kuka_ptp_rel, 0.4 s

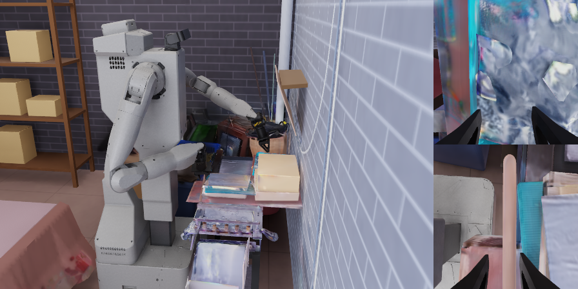R joints 17 -22 39 121 55 -38 72, 224 49 30, 0 44 -90, 100 6 3, 29. L joints 37 64 -62 -96 100 43 -34, 575 378 84, 36 -1 -93, -6 -100 -1, 48. Camera 509 -1811 905, -10 93 -34, 99 11 0

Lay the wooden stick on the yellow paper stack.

R: PTP_REL {A1 0.87, A2 0.20, A3 -1.07, A4 -0.29, A5 -1.52, A6 1.76, A7 -1.18}
R: GRIP(29.7)
L: PTP_REL {A1 -0.26, A2 -1.50, A3 -0.51, A4 1.89, A5 -1.54, A6 -0.62, A7 0.93}
L: GRIP(48.0)
